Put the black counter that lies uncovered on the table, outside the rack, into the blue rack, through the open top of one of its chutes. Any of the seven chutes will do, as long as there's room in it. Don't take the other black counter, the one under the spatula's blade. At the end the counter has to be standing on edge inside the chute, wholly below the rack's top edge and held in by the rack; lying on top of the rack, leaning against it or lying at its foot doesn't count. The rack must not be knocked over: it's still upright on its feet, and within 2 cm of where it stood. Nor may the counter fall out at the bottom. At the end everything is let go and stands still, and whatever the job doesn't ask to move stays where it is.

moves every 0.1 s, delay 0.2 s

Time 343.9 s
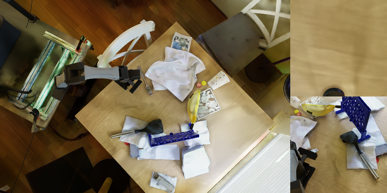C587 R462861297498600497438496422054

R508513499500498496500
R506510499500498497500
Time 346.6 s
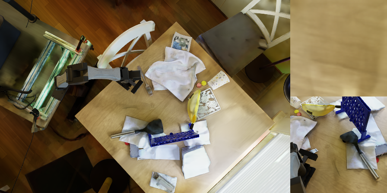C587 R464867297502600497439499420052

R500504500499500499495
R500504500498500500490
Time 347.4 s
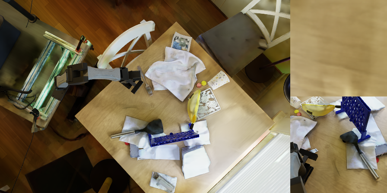C587 R465867297503600499439501420028

R499503498498501500505
R499502498
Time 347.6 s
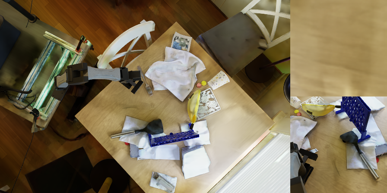C587 R465867297503600499439501420028

R499501499
R500500500500500500500
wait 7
R501492500498499496500
R501484500495497493500
R504469497491495486500
R506454493486493480500
R516438488482492473500
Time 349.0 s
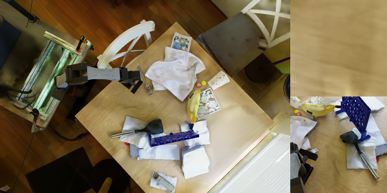C587 R464867297504600498440501420028

R528428484479491467500
R536429476476493465500
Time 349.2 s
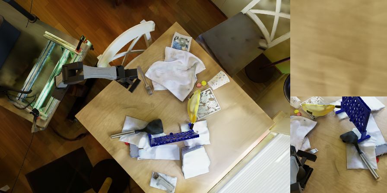C587 R462865296507600493442499419028

R536434470474495467500
R536440463472498469500
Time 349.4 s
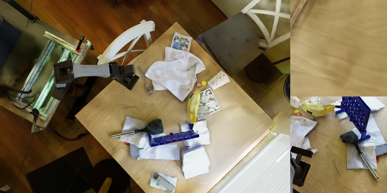C587 R466853294525595484447500415028

R537441459471500470500
R540441455470502470500
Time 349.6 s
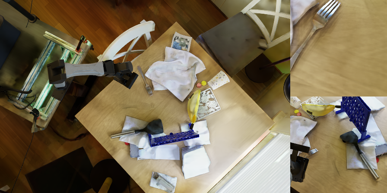C587 R470846290539588474449497414028

R543439452470504469500
R545439446470508469500
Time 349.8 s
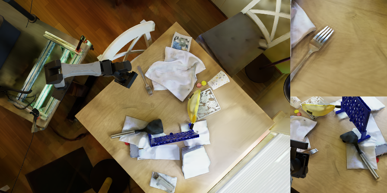C587 R475841284549579463449492415028

R546438442470511469500
R547439436471515470500
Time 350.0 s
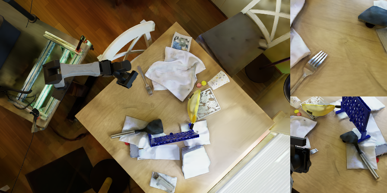C587 R481836278558566453448486416028

R546445435472518471500
R543455435474521475500
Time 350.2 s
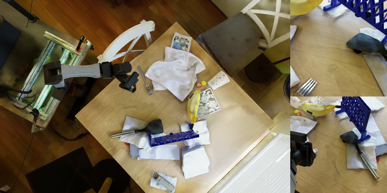C587 R487829270564551442442482421028

R542457435476523476500
R541450434478526474500
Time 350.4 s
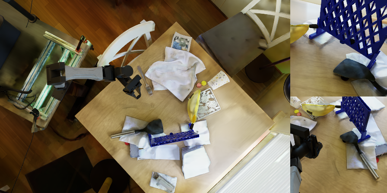C587 R494825260563535431433479429028

R538442434480528471500
R529443440484528472500
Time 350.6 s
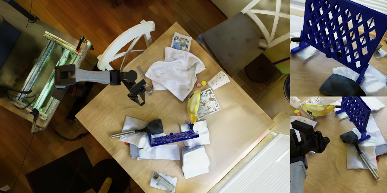C587 R500826250557522421425475439028

R519449447488527474500
R509458459492523479500
